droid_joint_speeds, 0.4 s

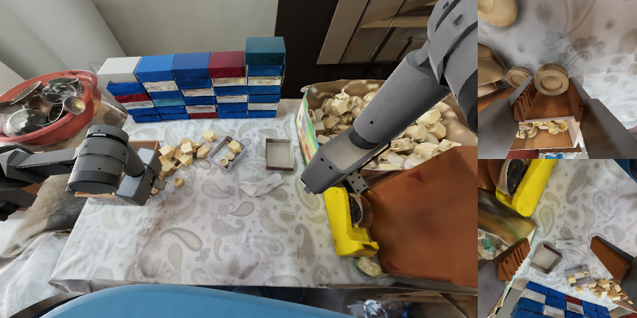R joints 49 81 -87 -64 -95 40, 383 -135 200, -1 0 -100, -64 77 1, 68. L joints -20 46 -120 -84 104 16, 368 342 44, 0 25 -97, -100 2 1, 33. Base. Head 7 60. Camera 227 9 541, 49 11 -87, 13 -99 -5

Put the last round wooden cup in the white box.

[0.00, 0.00, 0.00, 0.00, 0.00, 0.00, 0.00, -0.43, 0.51, 0.28, -0.17, -0.04, 1.18, 0.57, 0.000, 0.000, 0.002, 0.00, 0.01]
